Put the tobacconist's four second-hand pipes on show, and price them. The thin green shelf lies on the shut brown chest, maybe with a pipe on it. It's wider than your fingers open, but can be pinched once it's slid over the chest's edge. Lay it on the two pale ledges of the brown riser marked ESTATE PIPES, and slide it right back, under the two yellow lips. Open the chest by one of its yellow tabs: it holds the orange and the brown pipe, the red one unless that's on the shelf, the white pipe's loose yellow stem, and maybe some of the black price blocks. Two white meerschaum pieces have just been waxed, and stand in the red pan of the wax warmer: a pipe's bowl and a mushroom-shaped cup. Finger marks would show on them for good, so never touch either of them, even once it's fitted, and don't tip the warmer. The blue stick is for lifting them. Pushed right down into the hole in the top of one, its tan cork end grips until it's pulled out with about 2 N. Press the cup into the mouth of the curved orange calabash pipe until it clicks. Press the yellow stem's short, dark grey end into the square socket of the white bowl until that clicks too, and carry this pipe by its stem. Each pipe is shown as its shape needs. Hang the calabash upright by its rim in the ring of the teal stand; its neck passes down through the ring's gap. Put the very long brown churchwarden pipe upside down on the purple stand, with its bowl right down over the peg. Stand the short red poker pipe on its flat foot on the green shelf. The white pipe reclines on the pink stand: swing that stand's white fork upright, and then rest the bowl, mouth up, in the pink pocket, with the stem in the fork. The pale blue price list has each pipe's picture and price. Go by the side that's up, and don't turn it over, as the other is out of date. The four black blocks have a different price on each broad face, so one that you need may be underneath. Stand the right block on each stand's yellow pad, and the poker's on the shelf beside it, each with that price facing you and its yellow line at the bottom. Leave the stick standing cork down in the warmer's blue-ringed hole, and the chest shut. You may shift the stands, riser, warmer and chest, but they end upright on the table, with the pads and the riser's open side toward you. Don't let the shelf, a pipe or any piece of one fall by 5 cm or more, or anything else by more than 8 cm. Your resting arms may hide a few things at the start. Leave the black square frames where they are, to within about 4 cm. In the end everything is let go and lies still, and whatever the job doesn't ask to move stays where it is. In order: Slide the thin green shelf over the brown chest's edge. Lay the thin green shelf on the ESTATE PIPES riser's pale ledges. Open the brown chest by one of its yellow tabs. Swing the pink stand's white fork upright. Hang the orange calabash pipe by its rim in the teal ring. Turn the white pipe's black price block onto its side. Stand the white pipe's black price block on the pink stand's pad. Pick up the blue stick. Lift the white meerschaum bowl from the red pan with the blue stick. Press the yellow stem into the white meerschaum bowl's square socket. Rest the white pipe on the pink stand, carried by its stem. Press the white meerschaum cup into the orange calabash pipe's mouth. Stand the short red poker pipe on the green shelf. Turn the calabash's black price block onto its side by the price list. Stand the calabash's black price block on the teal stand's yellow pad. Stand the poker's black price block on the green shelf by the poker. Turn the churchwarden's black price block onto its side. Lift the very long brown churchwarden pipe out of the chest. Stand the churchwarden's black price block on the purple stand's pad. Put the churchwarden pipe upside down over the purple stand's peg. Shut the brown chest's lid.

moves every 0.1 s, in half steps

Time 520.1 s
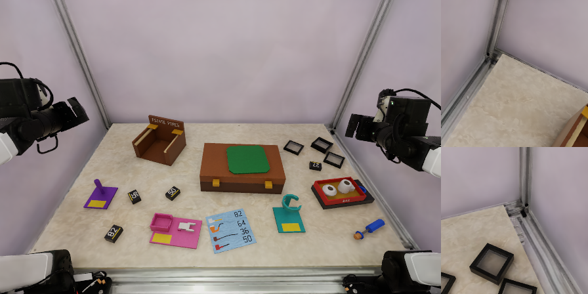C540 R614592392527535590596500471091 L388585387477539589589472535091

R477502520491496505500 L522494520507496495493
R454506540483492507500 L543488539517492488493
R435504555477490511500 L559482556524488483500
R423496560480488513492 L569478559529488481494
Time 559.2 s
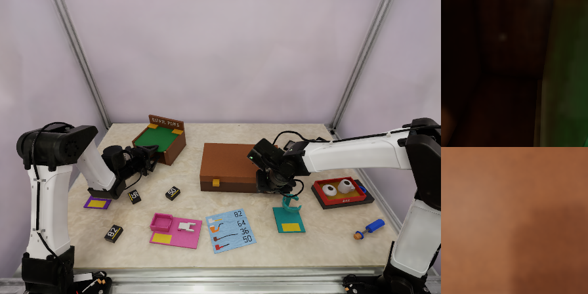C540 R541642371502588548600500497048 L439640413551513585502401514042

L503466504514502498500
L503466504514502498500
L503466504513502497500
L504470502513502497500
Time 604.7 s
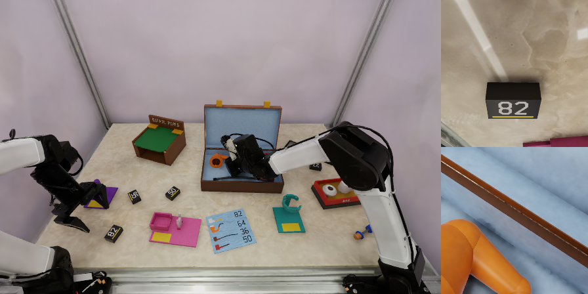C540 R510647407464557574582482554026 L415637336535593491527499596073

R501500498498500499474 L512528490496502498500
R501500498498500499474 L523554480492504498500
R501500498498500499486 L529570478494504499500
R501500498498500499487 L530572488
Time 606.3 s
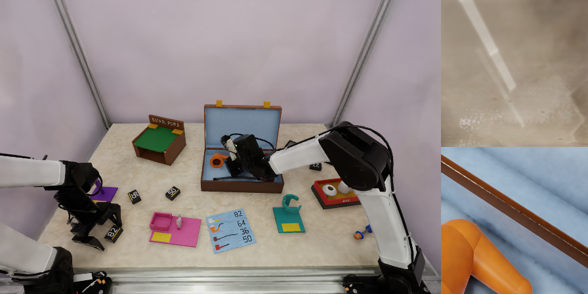C540 R510647407464557574582482554013 L421655331533593488528503596073

L509500518506500496500
L507500517506500496500
L507500517506502496500
L507500517506502496500
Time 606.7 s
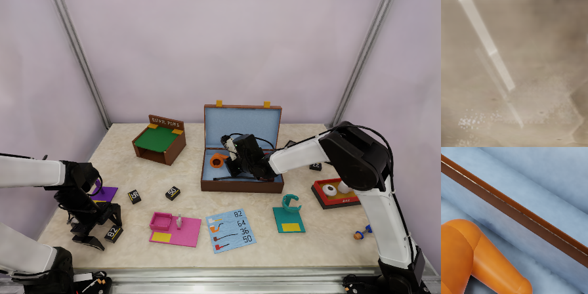C540 R510647407464558573582482554013 L421655331533593488528502596073

L507500517506502496500
L507500517506502496500
L508500515506502496500
L507500512504502496500
L505500507
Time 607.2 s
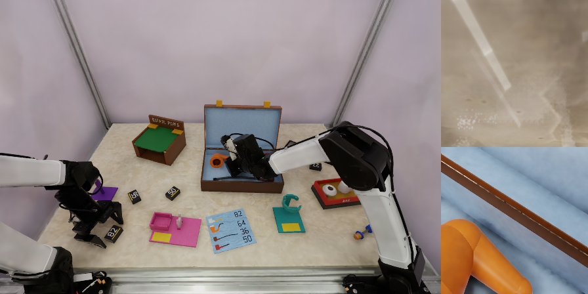C540 R510647407464558573582482554013 L422655333535593490528500596073

L504500502
hold
hold
hold
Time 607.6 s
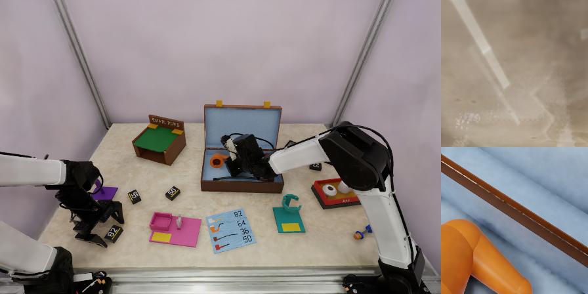C540 R510647407464558573582482554013 L422655334535593491528499596073

R504480493496498496490 L499500497500502500460
R508458484489496490490 L499500497500502500460
R534448477478492482490 L501500498500500500460
R554438473470486479490 L499500497499500502460
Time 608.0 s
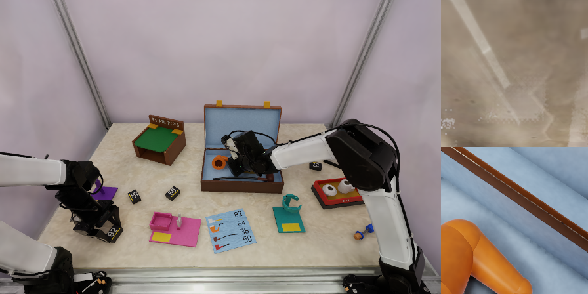C540 R513646404468567567580481557013 L422655334536593490528499596044

R544442484479488488490 L499500497499500502460
R552448485479488492490 L498500499499500502460
R553458479477486493490
R543464477479484494490
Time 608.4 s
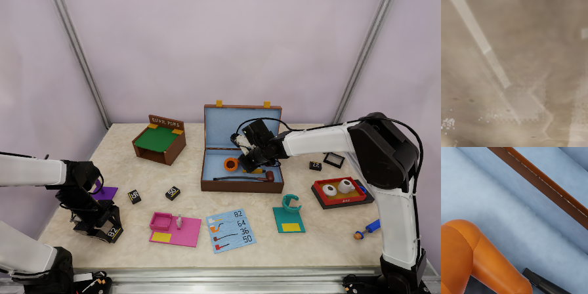C540 R525644400474580554576482562013 L422655333535593490529499596044

R548458475477486497490
R548452470476486499490
R545452467477486502490
R548448461474486503490
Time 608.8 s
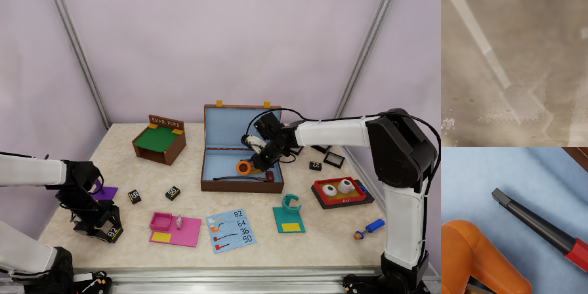C540 R536642395478589539573488567013 L422655333535593490529499596044

R549448455473488505490
R546448451473488505490
R547446445472488506490
R545446440471490508490
